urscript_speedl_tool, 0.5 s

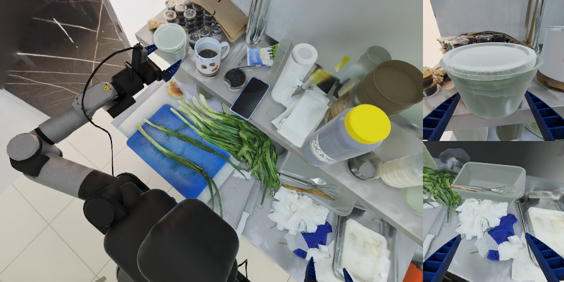R 380 784 -180, 24 60 77, 95 1 -31, 102. L -158 652 552, 70 7 71, 71 0 -71, 102. Camera 1014, 0 95 31, 100 0 0

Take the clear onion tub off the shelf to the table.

speedl(in_tool([0.000, 0.000, 0.000, 0.00, 0.00, 0.00]), a=5) # right
rq_move(0) # right
speedl(in_tool([0.001, 0.001, 0.019, 0.00, 0.00, 0.00]), a=5) # left
rq_move(0) # left
